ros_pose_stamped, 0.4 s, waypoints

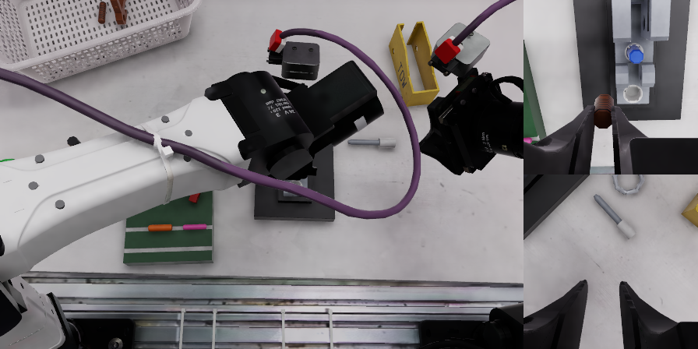R 257 -200 151, 51 49 -71, 70 -71 1, 26. L 241 -1 121, 52 -1 -85, -6 -100 -2, 15. Camera -3 17 690, 36 1 -93, 1 -100 -1
right_pose: {position: {x: 0.2569, y: -0.2004, z: 0.1505}, orientation: {x: -0.854, y: -0.352, z: -0.356, w: 0.143}}
right_gripper: {position: 0.0259}
left_pose: {position: {x: 0.2414, y: -0.0012, z: 0.1212}, orientation: {x: -0.962, y: 0.032, z: -0.273, w: 0.003}}
left_gripper: {position: 0.0150}

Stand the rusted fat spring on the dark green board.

right_gripper: {position: 0.0255}
left_pose: {position: {x: 0.2623, y: 0.1020, z: 0.2143}, orientation: {x: -0.944, y: 0.183, z: -0.271, w: -0.046}}
left_gripper: {position: 0.0084}
